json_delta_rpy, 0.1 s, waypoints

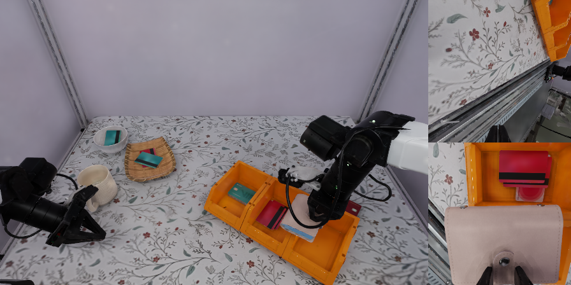R 195 -214 155, 7 14 -99, 84 -55 -2, 20. L 154 272 121, 2 -75 -66, 5 -65 75, 0. Camera -165 -3 668, 76 3 -65, 3 -100 -2

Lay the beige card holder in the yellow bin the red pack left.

{"right": {"position": {"x": 1.1, "y": -38.8, "z": -15.6}, "rotation": {"roll": -3.7, "pitch": 1.4, "yaw": -1.8}, "grip": 0.15}, "left": {"position": {"x": 0.4, "y": -0.6, "z": 0.1}, "rotation": {"roll": 0.1, "pitch": 0.1, "yaw": 0.0}}}
